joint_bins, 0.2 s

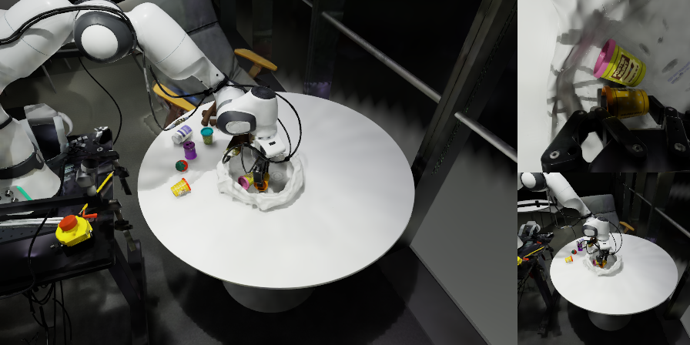R joints 7 58 -9 -88 13 146 22, 682 -17 36, 0 1 -100, 52 85 1, 55. Camera 452 -835 901, 18 69 -70, 97 -26 0

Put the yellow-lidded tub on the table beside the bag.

129 102 127 98 125 132 112 47
